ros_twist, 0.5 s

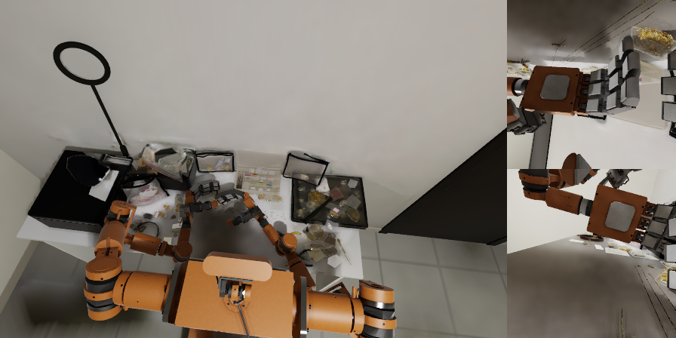R 399 112 102, -69 71 -13, -51 -35 78, 112, tips -128 -32 146, -221 -158 111, -198 -190 109, -170 -215 96. L 459 183 141, -1 -100 8, 60 -7 -80, 114, tips -132 42 141, -207 170 112, -182 201 109, -155 226 94. Camera -89 -36 1356, 53 4 -85, 10 -99 2

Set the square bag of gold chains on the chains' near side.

right_twist: {linear: {x: 0.000, y: -0.001, z: 0.000}, angular: {x: 0.00, y: 0.00, z: 0.00}}
right_gripper: {position: 0.112}
right_thumb: {thumb_x: 0.000, thumb_y: 0.000, thumb_z: 0.000}
right_index: {index_x: 0.000, index_y: 0.000, index_z: 0.000}
right_middle: {middle_x: 0.000, middle_y: 0.000, middle_z: 0.000}
right_ring: {ring_x: 0.000, ring_y: 0.000, ring_z: 0.000}
left_twist: {linear: {x: -0.001, y: -0.001, z: 0.004}, angular: {x: 0.00, y: -0.01, z: 0.02}}
left_gripper: {position: 0.114}
left_thumb: {thumb_x: 0.000, thumb_y: 0.000, thumb_z: 0.000}
left_index: {index_x: 0.000, index_y: 0.000, index_z: 0.000}
left_middle: {middle_x: 0.000, middle_y: 0.000, middle_z: 0.000}
left_ring: {ring_x: 0.000, ring_y: 0.000, ring_z: 0.000}
